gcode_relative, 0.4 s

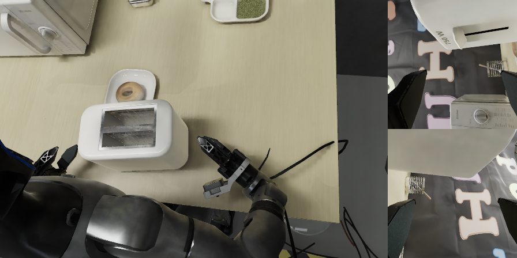R 179 -182 113, 56 81 19, -27 -4 96, 80. L 130 150 118, 76 -62 20, 30 5 -95, 73. Camera 29 -298 713, 27 22 -94, 12 -97 -20

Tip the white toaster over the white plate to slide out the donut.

M2
